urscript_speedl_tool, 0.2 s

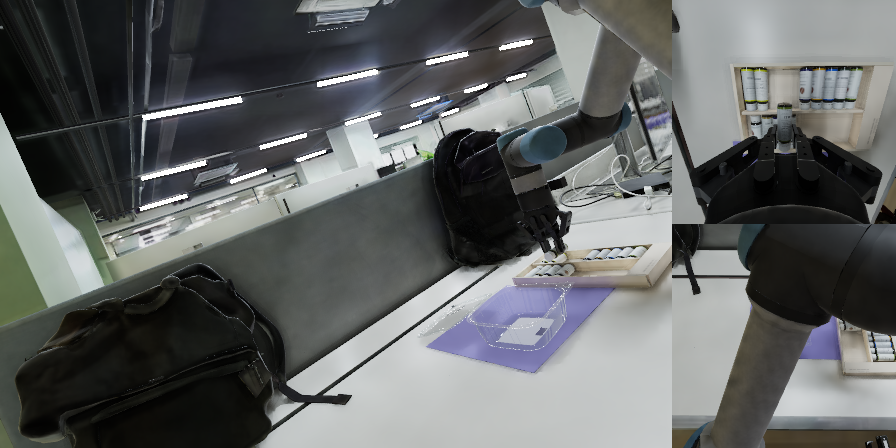R 461 302 888, -2 100 -5, 53 -3 -85, 21. Camera 381, -2 5 100, 93 37 0

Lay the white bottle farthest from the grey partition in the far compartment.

speedl(in_tool([0.019, 0.003, 0.002, -0.01, 0.02, 0.00]), a=5)
rq_move(255)
